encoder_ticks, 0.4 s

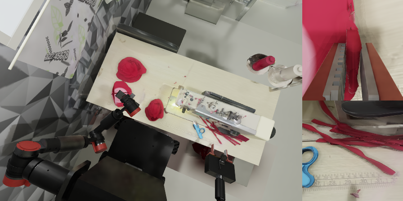R joints 67 -69 -71 -135 28 64 2, 316 -403 139, 78 1 -63, 0 -100 -1, 70. L joints -100 -116 124 -94 24 119 -15, 372 197 33, 3 10 -99, -23 -97 -10, 9. Camera 313 15 1044, 12 5 -99, 39 -92 0
2810,1262,1241,515,2362,2773,2073,70,905,729,3457,973,2316,3396,1876,9

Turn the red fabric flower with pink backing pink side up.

2810,1262,1241,515,2362,2773,2073,70,905,729,3457,975,2316,3396,1875,24
